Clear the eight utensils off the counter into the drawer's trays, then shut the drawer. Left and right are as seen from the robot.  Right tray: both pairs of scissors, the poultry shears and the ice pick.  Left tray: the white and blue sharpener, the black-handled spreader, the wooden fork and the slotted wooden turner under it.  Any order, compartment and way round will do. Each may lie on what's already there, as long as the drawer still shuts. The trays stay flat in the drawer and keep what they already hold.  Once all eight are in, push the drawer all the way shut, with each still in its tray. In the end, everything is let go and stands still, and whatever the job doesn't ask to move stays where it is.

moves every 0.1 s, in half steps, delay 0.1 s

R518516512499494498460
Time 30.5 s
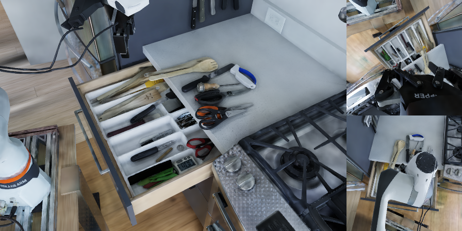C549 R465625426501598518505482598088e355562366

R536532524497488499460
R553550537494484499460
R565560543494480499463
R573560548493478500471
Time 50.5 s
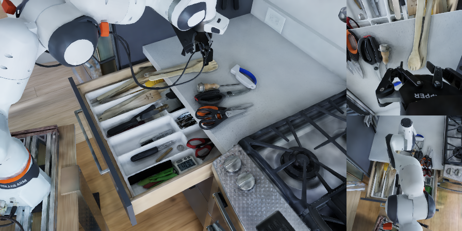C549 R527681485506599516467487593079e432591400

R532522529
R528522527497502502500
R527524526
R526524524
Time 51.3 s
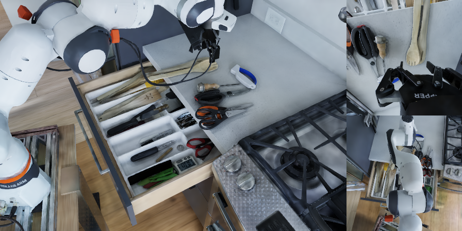C549 R533681489506599516468486594079e436599403

R505524511
R502522511
R501522509
R502520511
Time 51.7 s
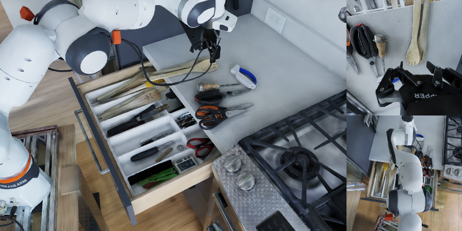C549 R533682489505599515468487594079e437601404

R503514508
R503506505
hold
R502496496
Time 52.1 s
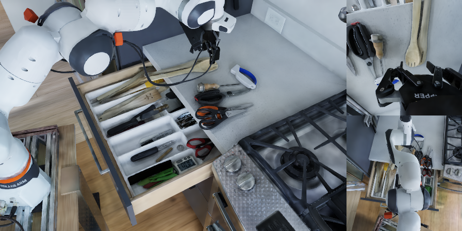C549 R534685491505599514468488594079e437603406

R499494496
R498496497
R496498498
R496500498
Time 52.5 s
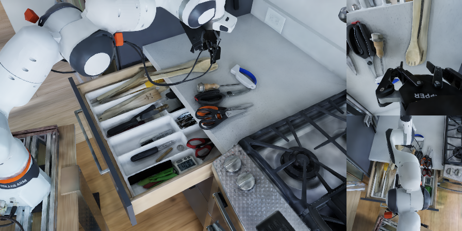C549 R534684491505599514468488594079e438604406

R496500498
R496500498
R496500498
R496500498
R496524501500502500500
R494548506
R497564509
R503574512
R508566516
R511556517504502495500
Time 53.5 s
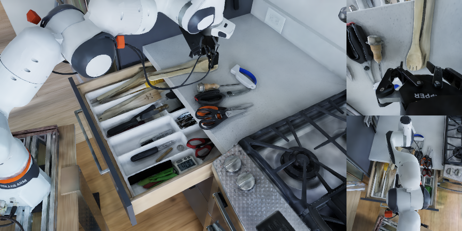C549 R533693491503599513468488594079e439606407

R510540515504502495500
R510528515503502493500
R508518512
R508512512
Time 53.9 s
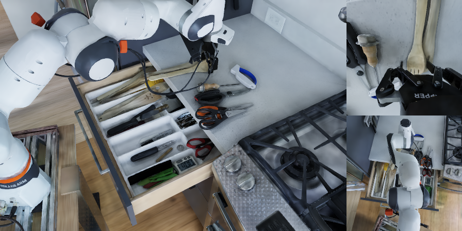C549 R533698492504599514469488594079e439608407

R508508509
R507508507
R509508506
R509508506
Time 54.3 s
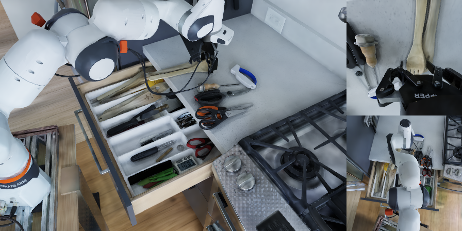C549 R533698492504599514469488594079e439608407

R506508506501500497460
R503506505501500497460
R502504503500500500460
R500500500500500500460
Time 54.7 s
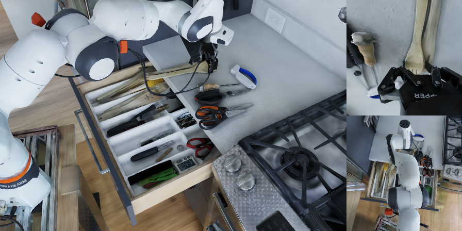C549 R534698492506599515469488594065e439608408

R500500500500500500460
R500500500500500500460
R500500500500500500460
R500492500
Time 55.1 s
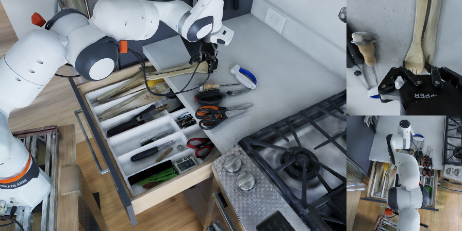C549 R534698493506599515469488594065e439608407

R500484500
R497466499
R495448496
R478416488
R458388477
R455406475
R456434474497500507490
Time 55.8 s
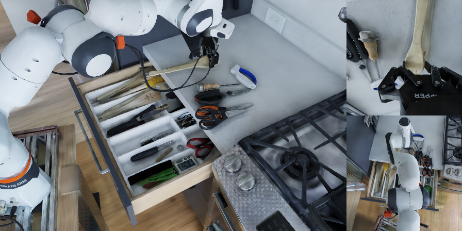C549 R534688493509598516468488594065e437604407

R462466475498500508490
R471488478498500508490
R476496482500500507490
R479494487500500507490
